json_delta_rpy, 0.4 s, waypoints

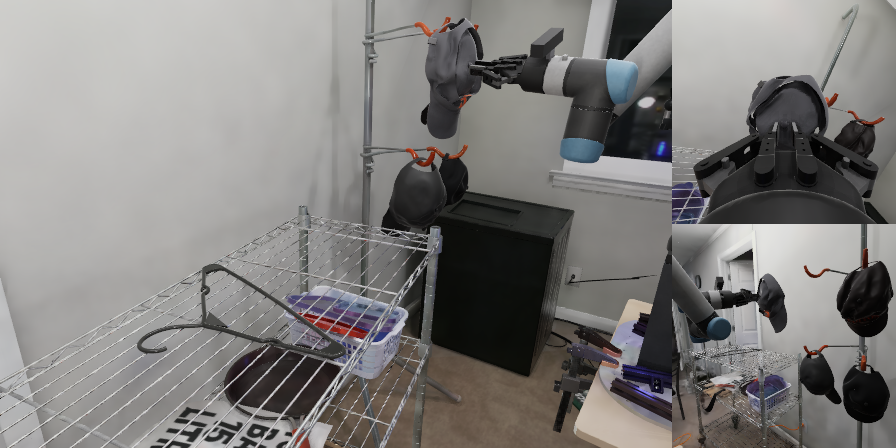R 482 171 388, 99 -7 7, -9 -92 37, 19. Camera 38 1210 406, 60 -72 -34, -77 -64 0

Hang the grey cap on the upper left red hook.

{"arm": {"position": {"x": 70.5, "y": -89.3, "z": 14.7}, "rotation": {"roll": 18.2, "pitch": -15.5, "yaw": -9.2}, "grip": 0.01}}
